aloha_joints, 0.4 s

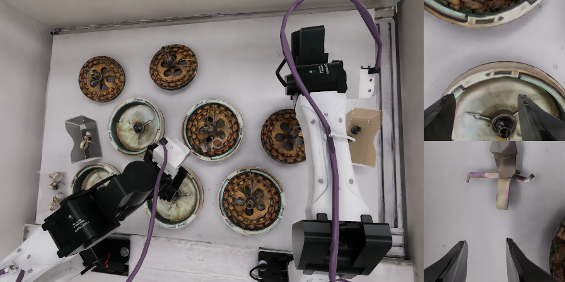R joints 1 124 107 -55 24 88, 487 -328 90, 26 -42 -87, -96 -4 -26, 29. L joints -50 96 80 -42 -7 -10, 267 7 146, 43 -33 -84, -62 -79 -1, 46. Camera 292 -197 698, 9 19 -98, 2 -98 -19
[-0.875, 1.671, 1.391, -0.725, -0.131, -0.168, 0.51, 0.013, 2.170, 1.862, -0.964, 0.427, 1.539, 0.32]

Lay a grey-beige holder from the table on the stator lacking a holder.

[-0.875, 1.671, 1.391, -0.725, -0.131, -0.168, 0.51, 0.006, 2.204, 1.879, -0.957, 0.432, 1.531, 0.32]
